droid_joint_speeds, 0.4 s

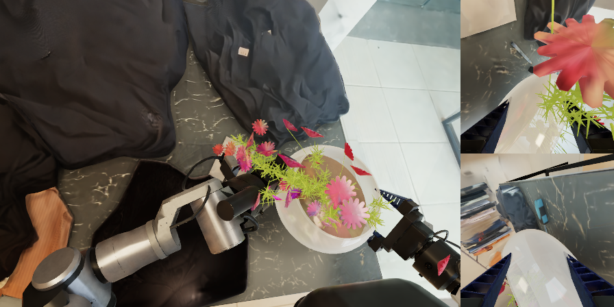R joints 39 -45 -38 -119 -112 44 -34, 312 -411 124, 84 27 -47, -53 21 -82, 88. L joints -49 21 -46 -107 35 51 -33, 394 -194 124, 42 -77 -48, 54 -21 81, 87. Camera 161 196 851, 35 -31 -88, -12 -95 29

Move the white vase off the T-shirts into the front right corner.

[0.10, 0.26, -0.06, 0.04, -0.05, 0.12, -0.22, 0.18, -0.03, -0.02, -0.18, 0.07, -0.02, -0.15, -0.01, 0.18]
